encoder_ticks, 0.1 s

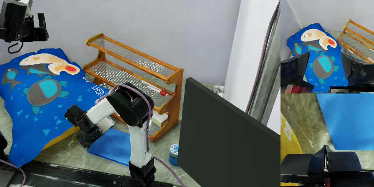R joints 67 93 45 -21 22 97, 159 -9 26, 48 16 -86, -46 -79 -40, 0. L joints -41 76 110 -59 -44 -21, 296 199 456, 95 10 -30, 13 -99 5, 88. Camera -710 -437 1030, 77 17 -61, 21 -98 0
2810,3106,2559,1811,2297,3155,0,1577,2910,3300,1372,1545,1813,88

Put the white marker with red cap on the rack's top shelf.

2805,3105,2540,1828,2294,3152,0,1577,2910,3300,1372,1545,1813,88
